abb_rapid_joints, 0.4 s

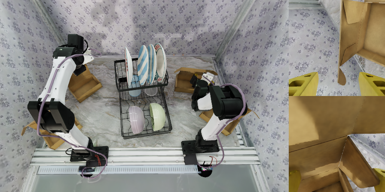R joints -2 99 23 65 28 11, 394 -397 112, 85 -50 -18, -52 -85 -8, 80. L joints -6 97 99 -61 -29 51, 410 357 264, 47 46 -75, -55 -51 -66, 45. Camera -141 9 852, 50 -3 -86, -6 -100 -1
T_ROB_R: MoveAbsJ [-2.3,99.5,23.1,64.8,27.9,10.5], vmax, fine, tool0;
T_ROB_R: g_MoveTo 80.5;
T_ROB_L: MoveAbsJ [-5.5,96.8,99.1,-61.3,-29.0,50.9], vmax, fine, tool0;
T_ROB_L: g_MoveTo 44.8;

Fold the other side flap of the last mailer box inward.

T_ROB_R: MoveAbsJ [-0.6,98.9,26.2,61.1,28.1,10.3], vmax, fine, tool0;
T_ROB_R: g_MoveTo 79.5;
